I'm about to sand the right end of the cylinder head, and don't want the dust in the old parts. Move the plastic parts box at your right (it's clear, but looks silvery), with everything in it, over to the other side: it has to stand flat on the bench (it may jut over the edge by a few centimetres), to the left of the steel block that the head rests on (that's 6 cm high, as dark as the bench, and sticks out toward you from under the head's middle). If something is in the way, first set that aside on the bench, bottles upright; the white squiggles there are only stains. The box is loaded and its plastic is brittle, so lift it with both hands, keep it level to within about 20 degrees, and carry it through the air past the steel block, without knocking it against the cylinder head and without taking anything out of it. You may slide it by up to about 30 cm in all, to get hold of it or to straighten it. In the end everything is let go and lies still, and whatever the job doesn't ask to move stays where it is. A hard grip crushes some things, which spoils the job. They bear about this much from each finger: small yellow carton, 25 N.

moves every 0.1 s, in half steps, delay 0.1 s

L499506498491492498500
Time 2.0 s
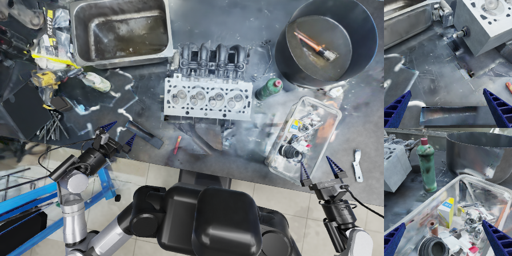C585 R609701228477528593597498524104e587653113 L408702261544556570585499448103e388662148

L498510499482482496500
L499518496470474495500
L498522494461468492500
L498526492457464493500
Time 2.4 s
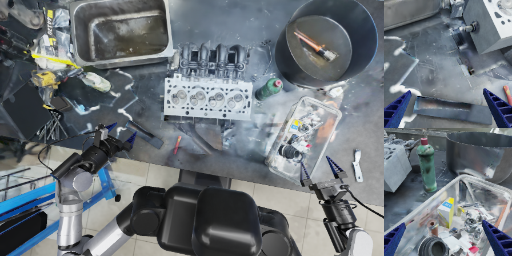C585 R609701228477528593597498524104e587653113 L407704260535566566592487464103e387652150

L496528493455460493500
L498528492452460492494
L496528493452462492494
L492526494454460491494
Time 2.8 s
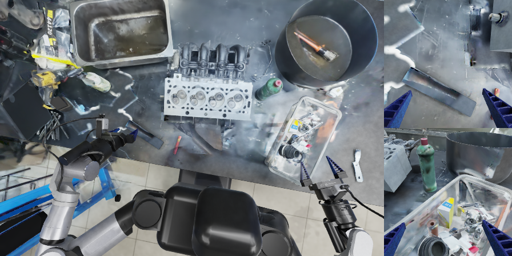C585 R609701228477528593597498524104e587653113 L407710259523584549596473501100e385634163

L493526496454458491500
L495526495454460491500
L495524497454460491500
L495524497454458491500
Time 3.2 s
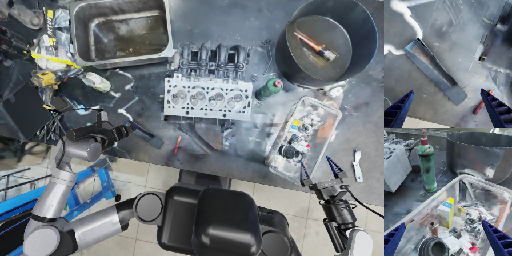C585 R609701228477528593597498524104e587653113 L406716257518595524588473540096e382629182

L495524497454458489500
L495524497454458489500
L493522498454456491500
L499530496463464491500
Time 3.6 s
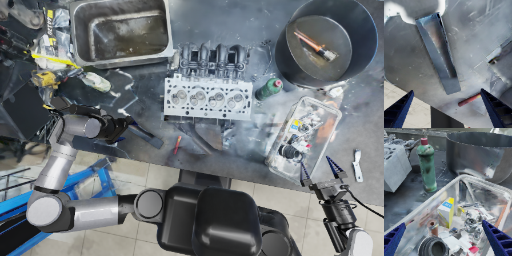C585 R609701228477528593597498524104e587653113 L406721256523597495568487572096e381633199

L503540495469470494500
L504544491481482497500
L508542492491494498500
L505524495
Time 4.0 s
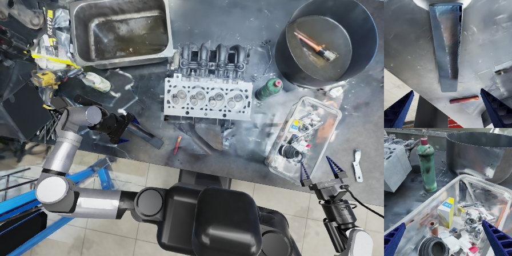C585 R609701228477528593597498524104e587653113 L407729255529594482554499584096e380639209

L501508496
hold
hold
L506516498
L513532495
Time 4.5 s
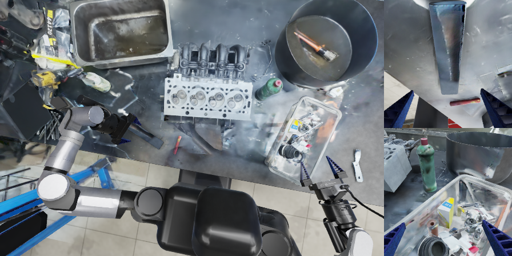C585 R609701228477528593597498524104e587653113 L407731254529594482554500584096e381640210

L522552488
L524566488
L523564484
L518558483
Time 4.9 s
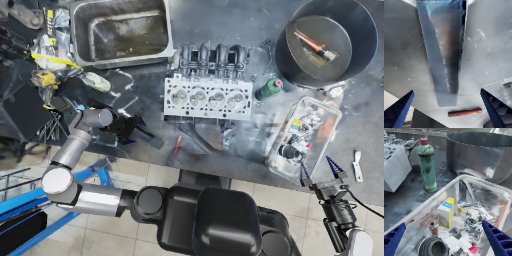C585 R609701228477528593597498524104e587653113 L411742253529594482554499584096e381643213

L513544486
L510532489
L505514495500500500460
L501504496500500500460
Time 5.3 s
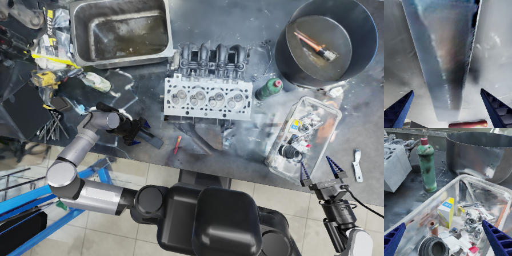C585 R609701228477528593597498524104e587653113 L414750251529594482554500584089e381645215

L499502498500500500460
L499502498500500500460
L499500498500500500460
L499500498500500500460
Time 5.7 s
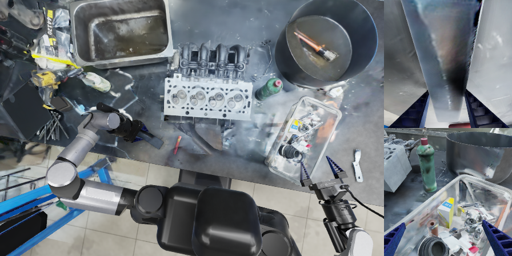C585 R609701228477528593597498524104e587653113 L414750251529594482554499584050e381645215

L499500498500500500460
L500500500500500500460
L500500500
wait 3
L499486502
L497472505
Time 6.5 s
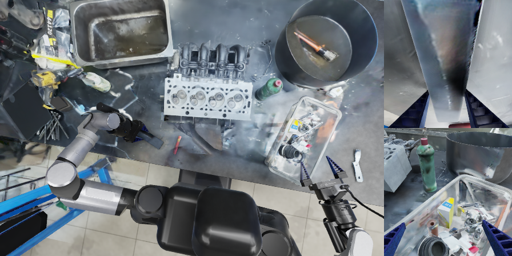C585 R609701228477528593597498524104e587653113 L413750251529594482554500584050e381645215

L496454516
L496444524
L488460534502490499490
L483478539502480499490
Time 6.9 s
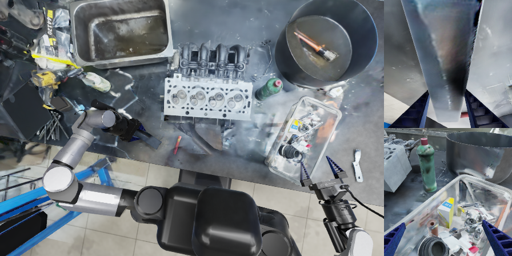C585 R609701228477528593597498524104e587653113 L412742253529594481553500585050e381643213

L475490548502472501490
L471494557502468499490
L465496565502462499490
L462496568500458500490
